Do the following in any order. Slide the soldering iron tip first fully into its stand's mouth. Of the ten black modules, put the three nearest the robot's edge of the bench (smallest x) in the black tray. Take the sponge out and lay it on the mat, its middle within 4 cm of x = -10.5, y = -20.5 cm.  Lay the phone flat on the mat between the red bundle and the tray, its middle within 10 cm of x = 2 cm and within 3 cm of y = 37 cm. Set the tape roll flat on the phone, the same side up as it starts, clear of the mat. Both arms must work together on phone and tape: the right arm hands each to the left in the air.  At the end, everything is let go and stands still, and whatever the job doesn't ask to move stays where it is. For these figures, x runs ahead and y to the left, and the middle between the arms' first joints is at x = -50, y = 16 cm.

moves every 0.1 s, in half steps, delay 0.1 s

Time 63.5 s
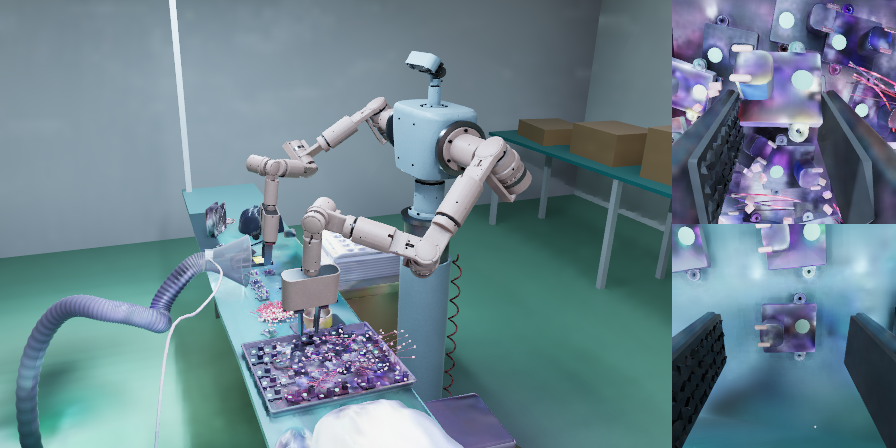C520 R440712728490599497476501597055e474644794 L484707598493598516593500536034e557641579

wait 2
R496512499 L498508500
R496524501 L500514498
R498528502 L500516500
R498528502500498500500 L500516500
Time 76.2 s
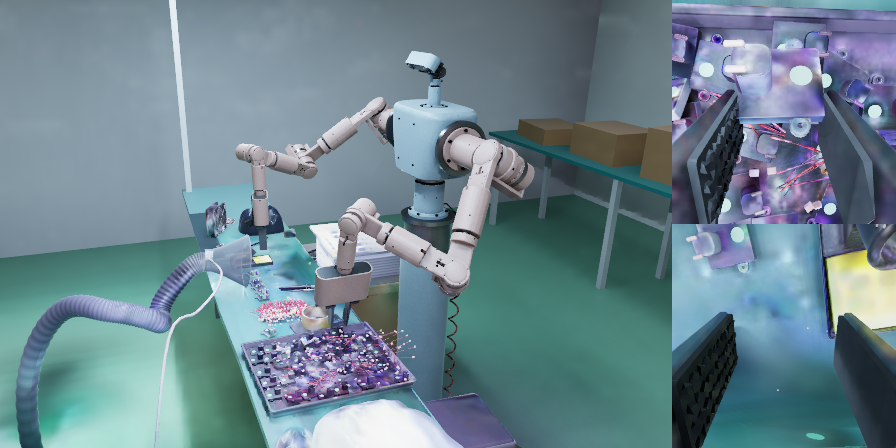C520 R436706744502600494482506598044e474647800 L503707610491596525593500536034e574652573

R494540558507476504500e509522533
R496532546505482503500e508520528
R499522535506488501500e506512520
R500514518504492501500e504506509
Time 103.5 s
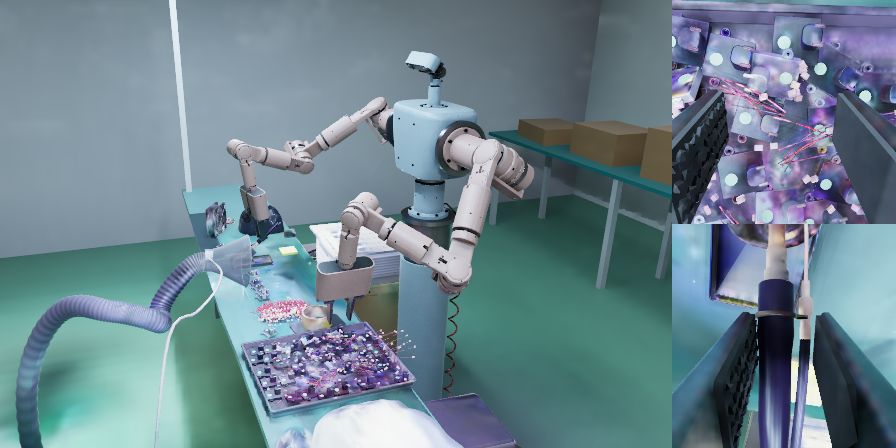C520 R433703761514599508449501586025e471641799 L504702607490596526594500535049e575650571

R495502497
R497502497
R497502497
R497502497
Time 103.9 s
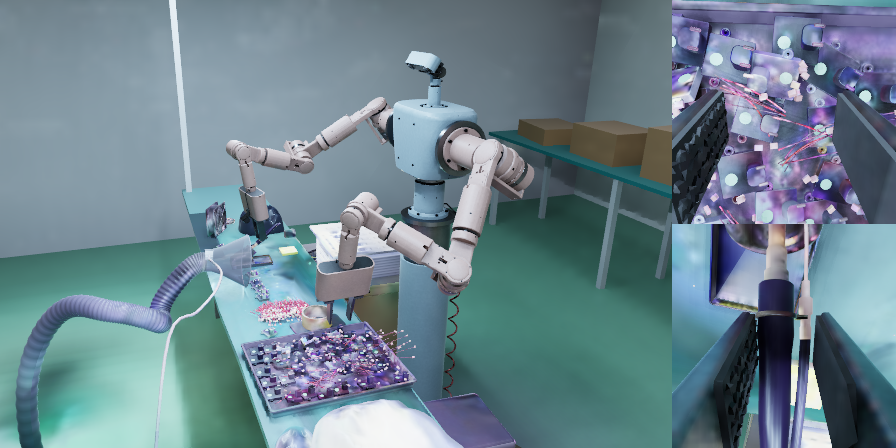C520 R432703761514599508449501586025e471641798 L504702607490596526594500535049e575650571

R497502497
R497502497
hold
hold
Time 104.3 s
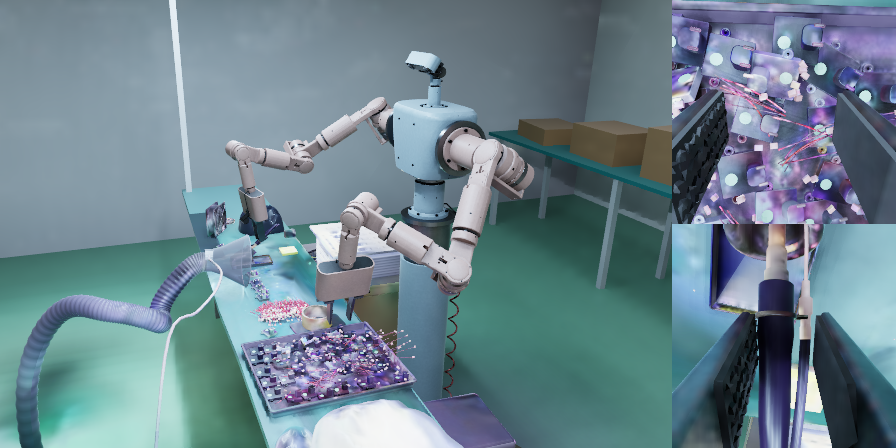C520 R431704760514599508449501586025e471640798 L504702607490596526594500535049e575650571

hold
R497500497
R493502494
R495502495
R495502497
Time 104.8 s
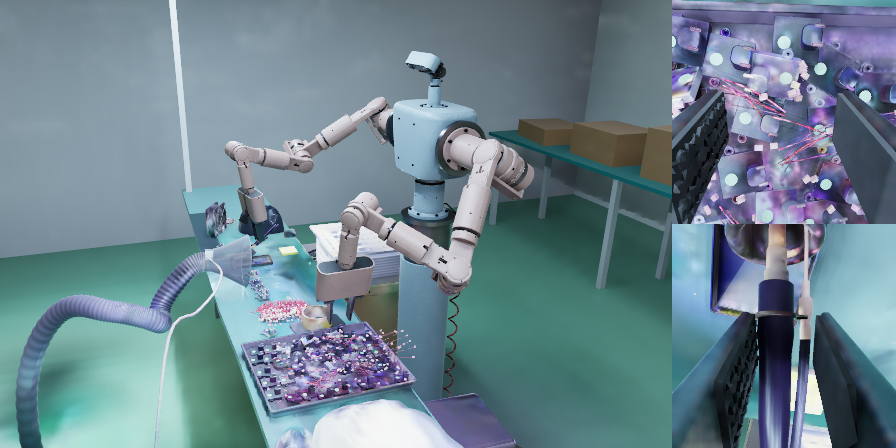C520 R431704760514599508449501586025e470640797 L504702607490596526594500535049e575650571

R493504496
R493504494
R495504495
R495504497
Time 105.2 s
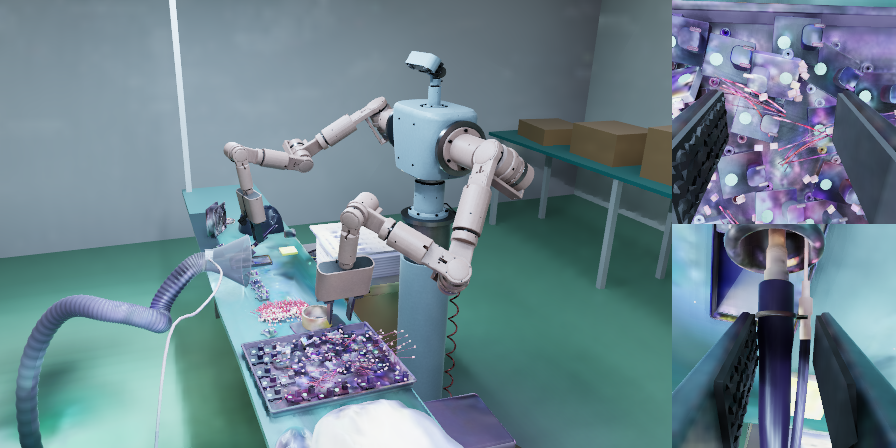C520 R430705759514599508449500586025e470639796 L504702607490596526594500535049e575650571

R495504497
R497504497
R497502497
R497502497
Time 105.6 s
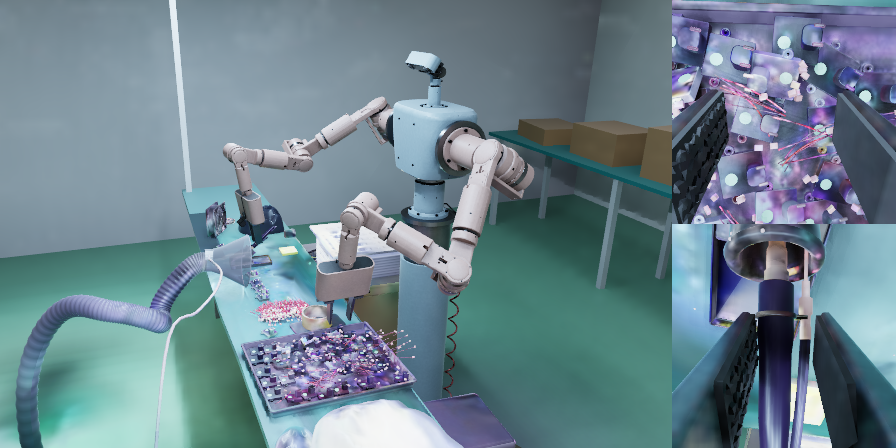C520 R429706759514599508449500586025e470638795 L504702607490596526594500535049e575650571

R498504498
hold
R498502500
R496504499
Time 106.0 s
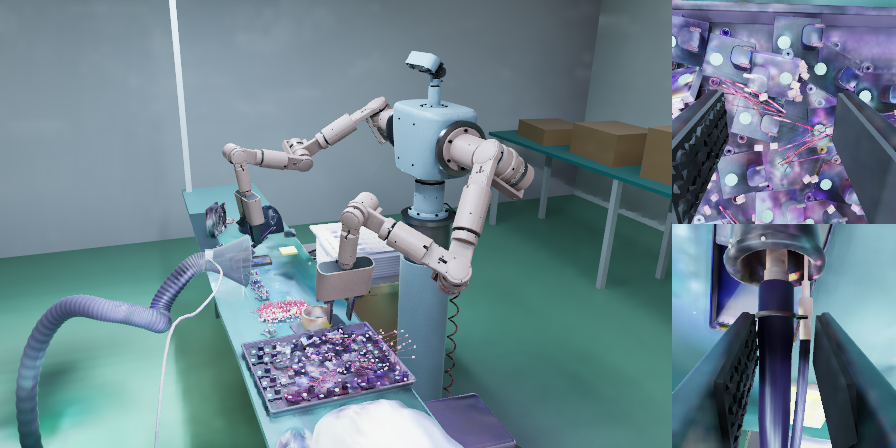C520 R428706758514599508449500586025e470638795 L504702607490596526594500535049e575650571

R497504497
R498502498
R498502498
R498504498
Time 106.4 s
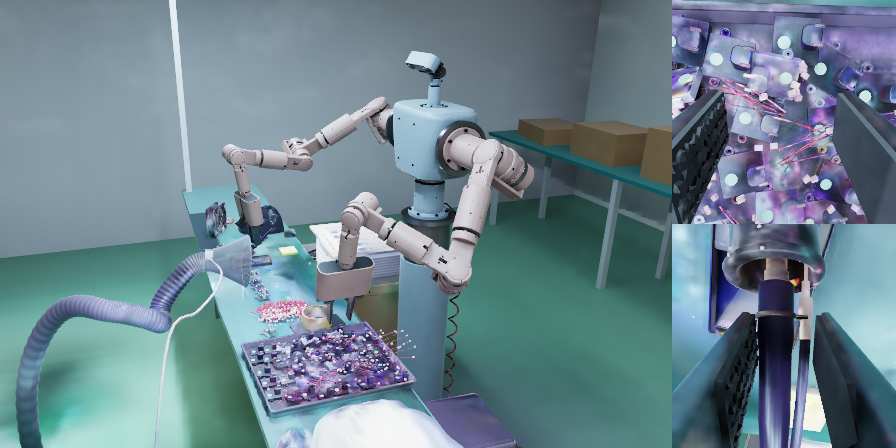C520 R428707758514599508449500586025e470637794 L504702607490596526594500535049e575650571

R498504498
hold
hold
hold
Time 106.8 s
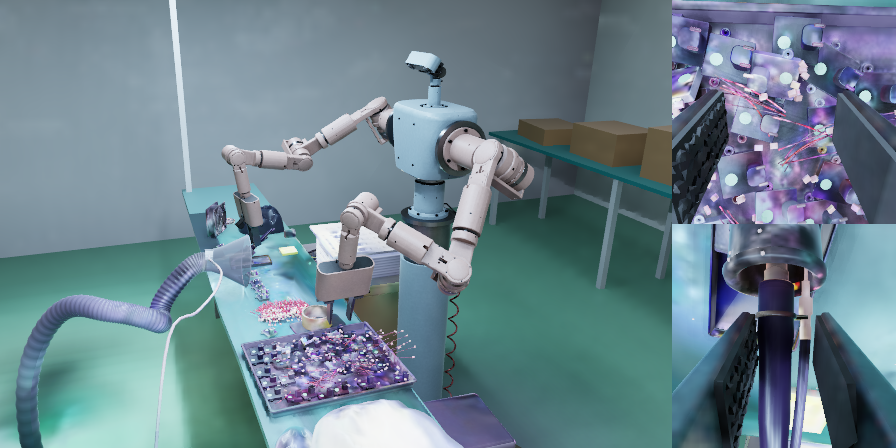C520 R427707758514599508449500586025e470637793 L504702607490596526594500535049e575650571

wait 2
R498500500500500500520
R498500500500500500520
R500500500500500500510
hold
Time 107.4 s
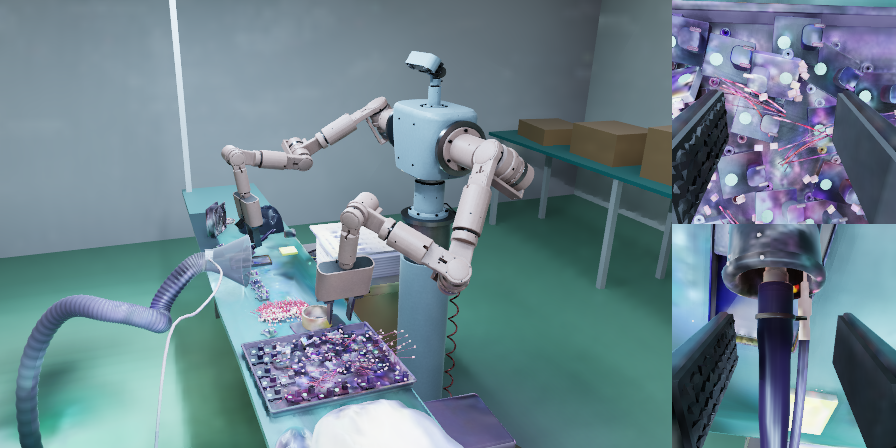C520 R427707758514599508449500586044e470637793 L504702607490596526594500535049e575650571

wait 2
R498492500
R498482500
R495466497
R493456494
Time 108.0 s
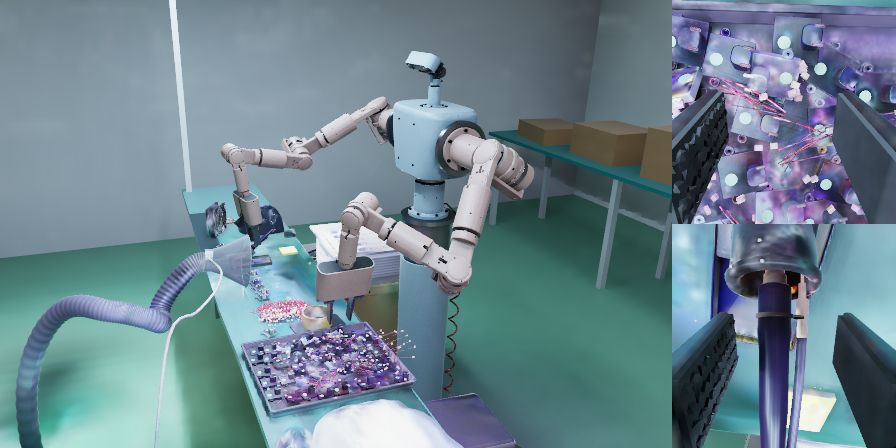C520 R426704757513599508449500586044e469636794 L504702607490596526594500535049e575650571

R488446491493500513500
R484442490484500525500
R485446493482498529500
R486450497484500527500
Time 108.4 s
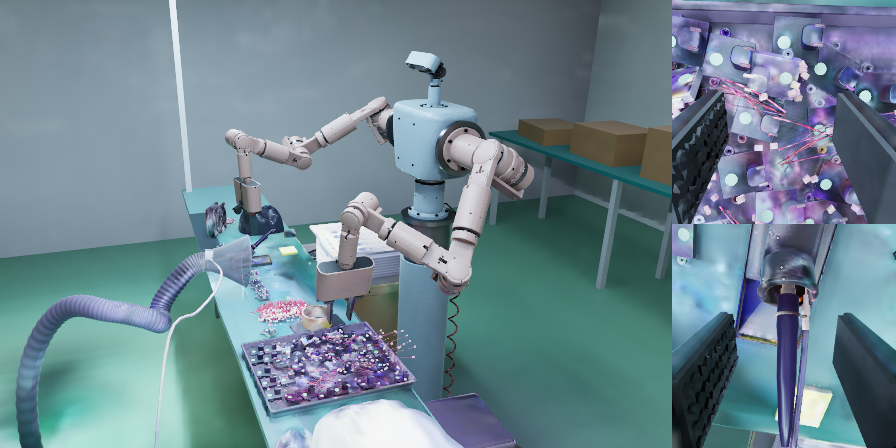C520 R423693754501600500448500585044e469637797 L504702607490596526594500535049e575650571

R486458497484500527500
R488464497483500529500
R496484501490500516500
hold
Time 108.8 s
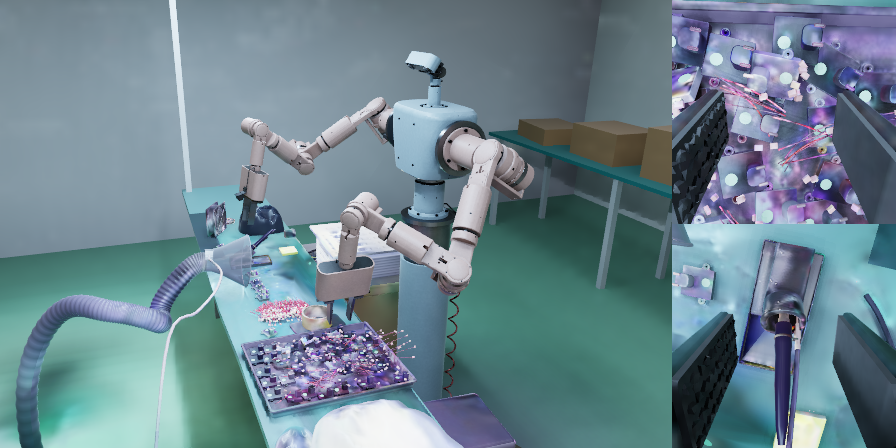C520 R421684753482598489448500585044e471644805 L504702607490596526594500535049e575650571

hold
hold
hold
hold
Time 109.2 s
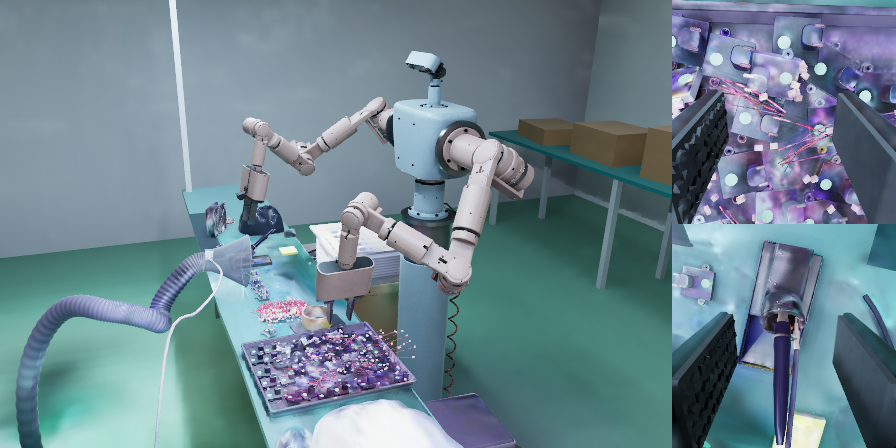C520 R421684754481598489448500585044e471645806 L504702607490596526594500535049e575650571

hold
hold
hold
hold
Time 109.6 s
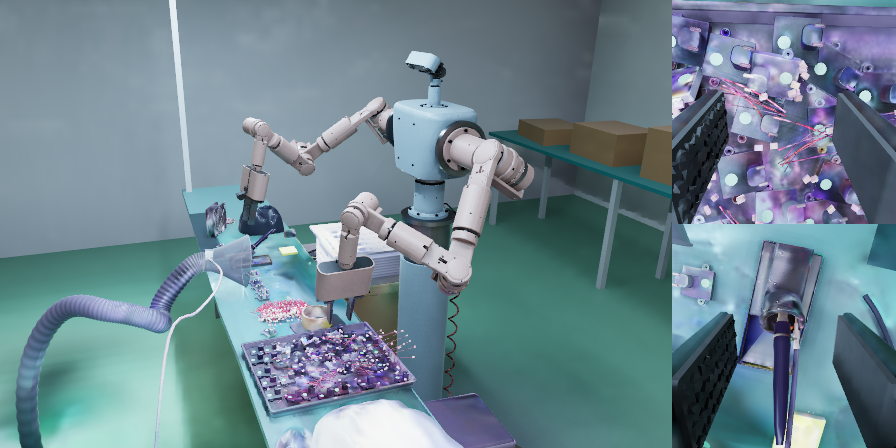C520 R421684754481598489448500585044e471645806 L504702607490596526594500535049e575650571

hold
hold
hold
hold
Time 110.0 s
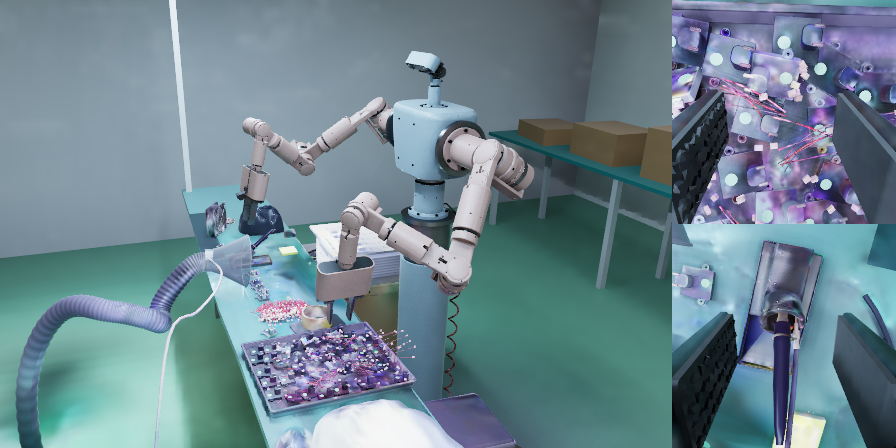C520 R421684754481598489448500585044e471645806 L504702607490596526594500535049e575650571

hold
hold
hold
hold
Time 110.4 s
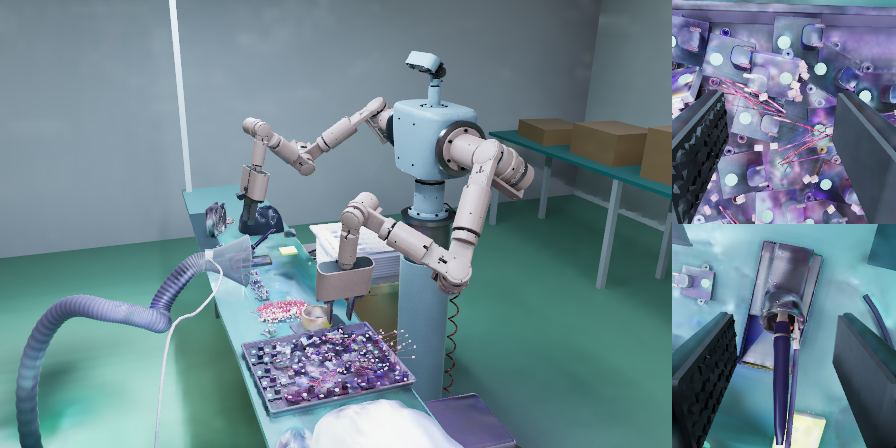C520 R421684754481598489448500585044e471645806 L504702607490596526594500535049e575650571

done
